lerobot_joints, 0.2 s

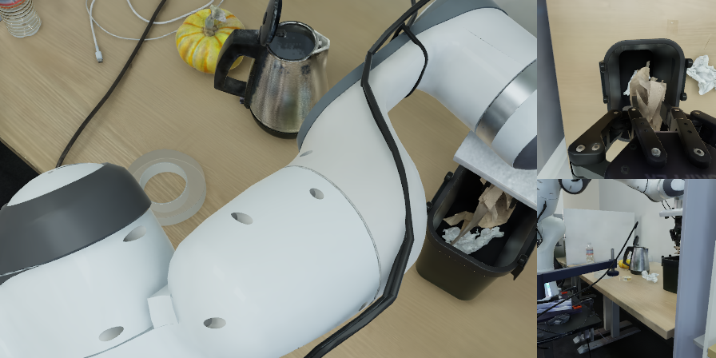R joints 98 -43 -114 -87 -39 106 -15, 565 -383 210, -1 0 -100, -2 100 0, 33. Camera 67 -395 965, 38 30 -88, 62 -78 0
{"j1.pos": 97.7, "j2.pos": -43.3, "j3.pos": -114.2, "j4.pos": -86.8, "j5.pos": -38.6, "j6.pos": 105.6, "j7.pos": -15.1, "grip.pos": 38}

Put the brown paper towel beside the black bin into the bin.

{"j1.pos": 97.3, "j2.pos": -43.0, "j3.pos": -113.9, "j4.pos": -87.2, "j5.pos": -38.6, "j6.pos": 105.6, "j7.pos": -15.2, "grip.pos": 0}
